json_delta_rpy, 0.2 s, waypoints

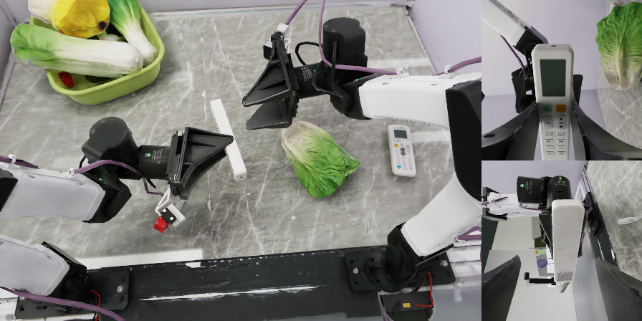R 255 -38 207, -8 99 -10, 15 -9 -98, 86. L 189 11 185, -15 -99 -1, 11 -1 -99, 35. Camera -130 9 715, 48 -4 -87, -8 -100 0

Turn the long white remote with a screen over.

{"right": {"position": {"x": 2.2, "y": 13.4, "z": 8.1}, "rotation": {"roll": 1.1, "pitch": -1.5, "yaw": 0.1}}, "left": {"position": {"x": 2.6, "y": -2.6, "z": 18.3}, "rotation": {"roll": -2.8, "pitch": -4.8, "yaw": -0.5}, "grip": 0.24}}
